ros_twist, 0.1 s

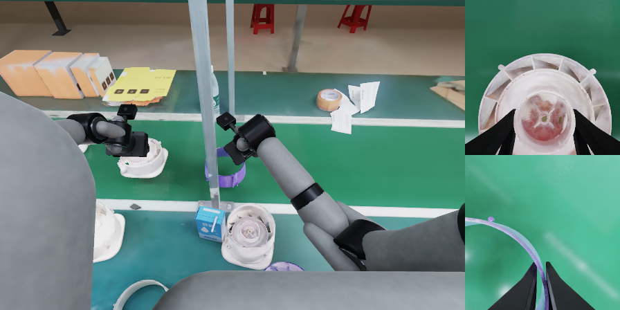R 573 48 93, 49 24 -84, 63 -76 15, 8. L 567 348 116, 58 -2 -82, -1 -100 1, 49. Base. Camera 66 60 614, 69 0 -72, 0 -100 0

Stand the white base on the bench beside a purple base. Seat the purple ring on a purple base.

right_twist: {linear: {x: 0.000, y: 0.000, z: 0.000}, angular: {x: 0.00, y: 0.00, z: 0.00}}
right_gripper: {position: 0.000}
left_twist: {linear: {x: 0.021, y: 0.005, z: 0.025}, angular: {x: -0.01, y: -0.06, z: 0.02}}
left_gripper: {position: 0.008}
cmd_vel: {linear: {x: 0.000, y: 0.000}, angular: {z: 0.00}}
